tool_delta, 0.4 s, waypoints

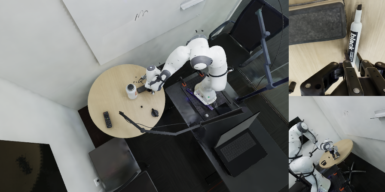R 80 1368 479, 8 96 -25, 95 0 32, 17. Camera 1384, 0 95 30, 100 0 0

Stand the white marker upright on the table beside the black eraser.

R459493464500501501483
